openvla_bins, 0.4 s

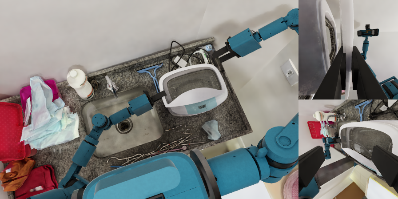R 291 -176 1014, -76 39 52, 59 8 80, 70. L 63 -24 1109, 89 -46 0, -13 -24 -96, 6. Camera 1241, 0 -30 -95

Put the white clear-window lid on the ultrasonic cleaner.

132 129 132 130 134 128 249 127 128 134 127 130 126 0
